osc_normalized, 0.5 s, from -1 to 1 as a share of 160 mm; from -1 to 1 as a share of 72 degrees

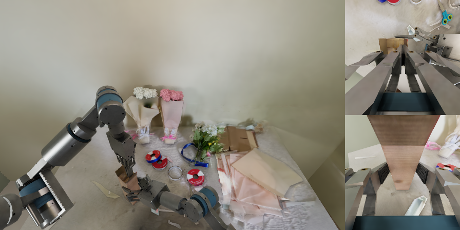R 439 190 130, 52 69 -50, 80 -60 0, 54. L 431 174 222, 0 -1 -100, -58 -81 1, 0. Base. Camera 49 -1 806, 80 1 -61, 1 -100 0

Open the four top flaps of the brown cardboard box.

[0.000, 0.000, 0.000, 0.000, 0.000, 0.000, -0.10, 0.046, 0.072, 0.021, 0.001, -0.001, -0.002, 1.00, 0.000, 0.000, 0.000]
